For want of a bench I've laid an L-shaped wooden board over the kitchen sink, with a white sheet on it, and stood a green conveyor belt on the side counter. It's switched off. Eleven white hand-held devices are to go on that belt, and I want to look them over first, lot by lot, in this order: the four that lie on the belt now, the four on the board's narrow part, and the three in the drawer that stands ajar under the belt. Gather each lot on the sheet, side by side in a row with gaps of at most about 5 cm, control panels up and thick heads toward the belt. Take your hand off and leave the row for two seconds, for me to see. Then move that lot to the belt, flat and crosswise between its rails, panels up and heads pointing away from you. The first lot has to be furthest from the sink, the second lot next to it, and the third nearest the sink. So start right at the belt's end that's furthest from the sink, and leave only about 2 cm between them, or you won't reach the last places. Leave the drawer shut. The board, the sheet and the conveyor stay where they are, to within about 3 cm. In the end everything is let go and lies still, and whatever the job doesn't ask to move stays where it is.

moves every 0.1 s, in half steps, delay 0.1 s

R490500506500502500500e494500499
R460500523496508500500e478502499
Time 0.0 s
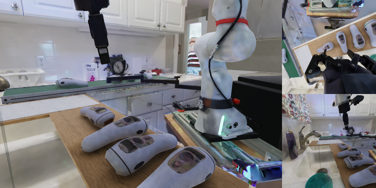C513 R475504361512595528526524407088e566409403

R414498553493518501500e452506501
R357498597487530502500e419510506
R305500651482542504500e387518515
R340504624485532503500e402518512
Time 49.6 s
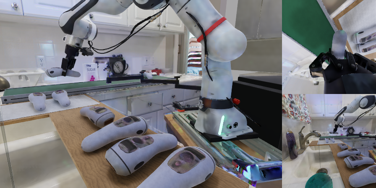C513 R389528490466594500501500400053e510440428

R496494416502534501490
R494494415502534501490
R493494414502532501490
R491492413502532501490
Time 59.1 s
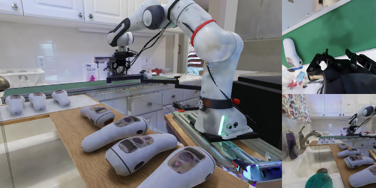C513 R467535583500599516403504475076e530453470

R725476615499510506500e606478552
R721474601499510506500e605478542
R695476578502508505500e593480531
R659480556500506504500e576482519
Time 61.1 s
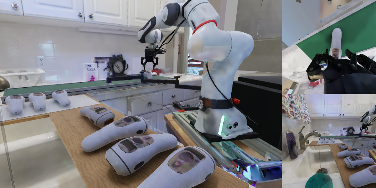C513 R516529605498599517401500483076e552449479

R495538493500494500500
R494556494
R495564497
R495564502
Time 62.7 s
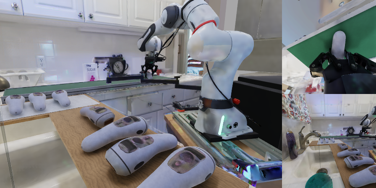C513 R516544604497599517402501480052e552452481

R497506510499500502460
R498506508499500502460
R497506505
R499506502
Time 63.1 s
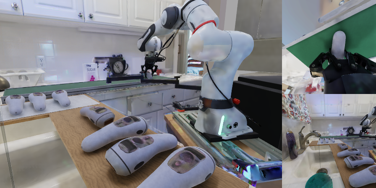C513 R516544605497599517402501480052e551452481

R500504500
R498504499
R499490497
R500476496
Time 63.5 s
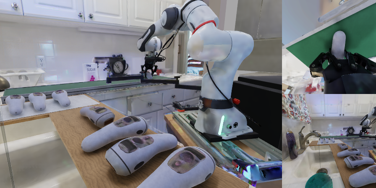C513 R516544606497599517402501480052e551453482

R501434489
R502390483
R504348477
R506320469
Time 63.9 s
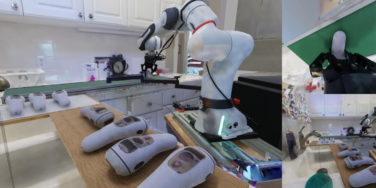C513 R515540607497598518402501480052e551453481

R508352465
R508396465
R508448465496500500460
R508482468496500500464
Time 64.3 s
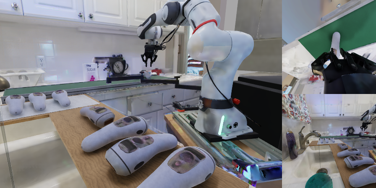C513 R515521606497598519402501480033e552447479

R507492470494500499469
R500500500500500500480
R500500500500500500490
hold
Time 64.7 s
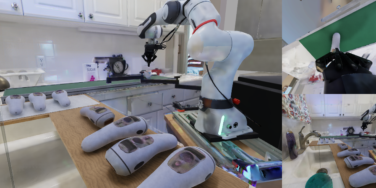C513 R515521606497598518402501480000e552447478

hold
R499502502500500500540
R499502502500500500540
R499502502500500500540
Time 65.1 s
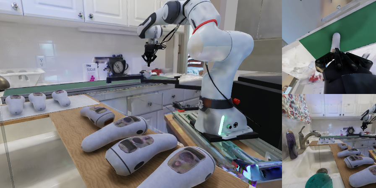C513 R515521606497598518402501480008e552447478

R499502502500500500540
R499502502500500500540
R499502502500500500540
R499502502500500500534
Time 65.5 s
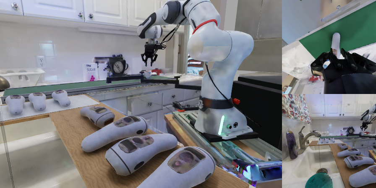C513 R515521606497598518402501480051e552447478

R499502502500500500525
R499502502500500500515
R501502503500500500506
hold
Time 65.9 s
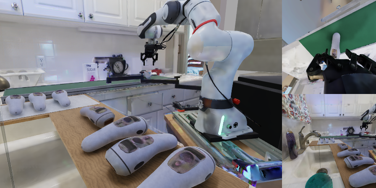C513 R515521606497598518402501480076e552447478

hold
hold
hold
hold
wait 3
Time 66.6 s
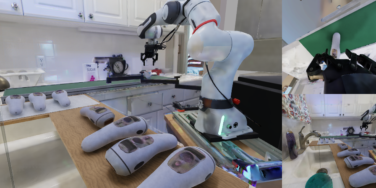C513 R515521606497598518402501480076e552447478

hold
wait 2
R495514509503498506500
R493530521507498513500
R490546531508496518500
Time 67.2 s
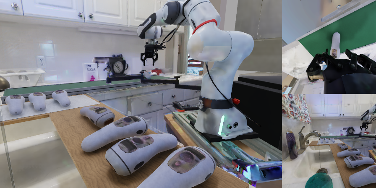C513 R515521606496598518402500480076e553448479

R490560535512496520500
R491568529508498514500
R488568521507498508500
R485566515504500505500
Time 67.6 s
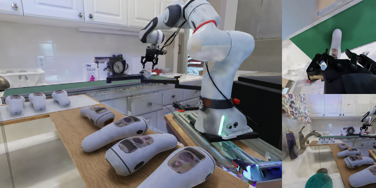C513 R514531611487597521403492478076e554452482

R482562513
R484558512
R485556515
R488544514
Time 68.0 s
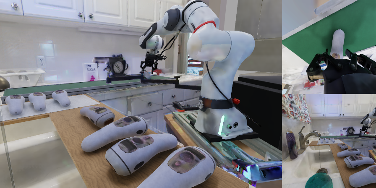C513 R513540612487597521403491478076e554456484

R488534514
R489518512
R490506510
R491498509
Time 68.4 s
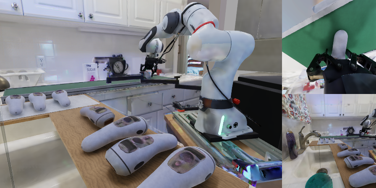C513 R513545612486597521403491478076e554458485

R491496509
R493498505504500500460
R495502502503500499460
R498504499501500498460
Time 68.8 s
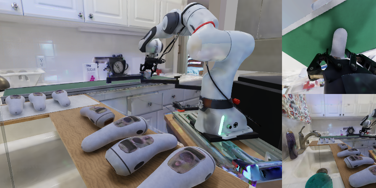C513 R511544614486596523403491478062e553459485

R503504499501500498460
R505504498501500498460
R505504498501500498460
R505504498501500498460
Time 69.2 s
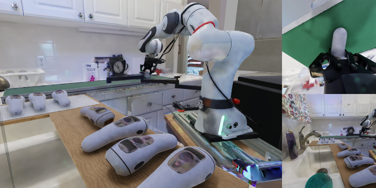C513 R511544614486596523403491478055e553459485

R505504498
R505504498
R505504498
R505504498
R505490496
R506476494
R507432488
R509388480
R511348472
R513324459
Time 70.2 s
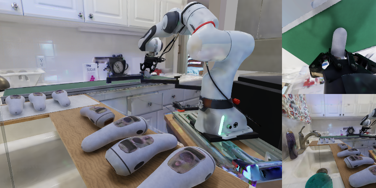C513 R511536615485596526403491477055e553456483

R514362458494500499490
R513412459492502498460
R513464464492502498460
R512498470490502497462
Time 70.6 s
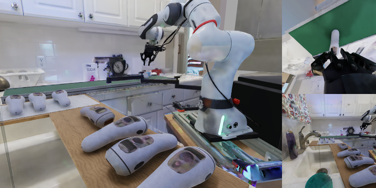C513 R511518613485595527403491476032e554448480

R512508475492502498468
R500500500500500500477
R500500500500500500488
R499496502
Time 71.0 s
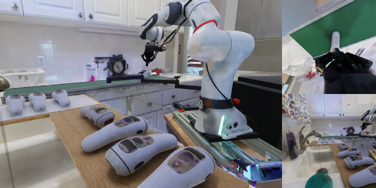C513 R512520612485596525403491477000e554448480

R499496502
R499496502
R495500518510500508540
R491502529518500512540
